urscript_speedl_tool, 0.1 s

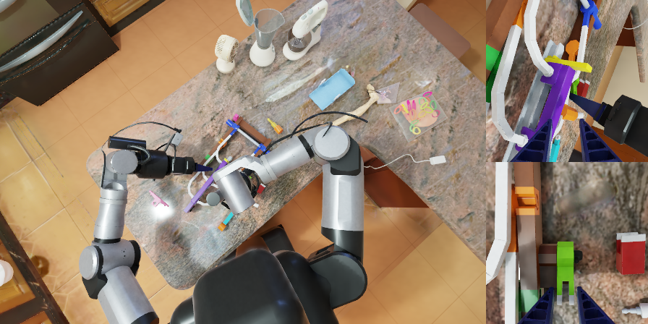R 3 925 75, 13 98 18, 79 0 -61, 22. L -120 854 123, 80 59 6, 60 -80 -4, 27. Camera 960, 0 99 17, 100 0 0

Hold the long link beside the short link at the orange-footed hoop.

speedl(in_tool([0.000, -0.006, -0.016, 0.00, 0.00, 0.00]), a=5) # right
rq_move(203) # right
speedl(in_tool([0.000, 0.000, 0.000, 0.00, 0.00, 0.00]), a=5) # left
rq_move(189) # left
